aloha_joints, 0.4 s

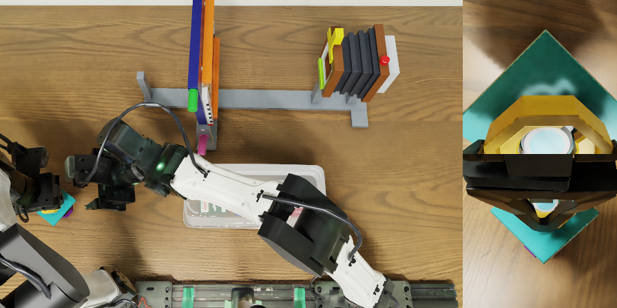R joints 61 128 99 -13 -30 -27, 213 309 129, -13 81 -57, 99 17 1, 73. L joints 40 87 58 -59 2 32, 194 413 86, 3 0 -100, 15 -99 0, 49. Camera 22 31 890, 33 -1 -94, 0 -100 1
[0.702, 1.514, 1.013, -1.033, 0.031, 0.564, 0.52, 1.071, 2.235, 1.736, -0.220, -0.529, -0.465, 0.77]

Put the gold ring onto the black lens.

[0.709, 1.528, 0.982, -0.991, 0.031, 0.570, 0.40, 1.071, 2.235, 1.736, -0.220, -0.529, -0.465, 0.78]
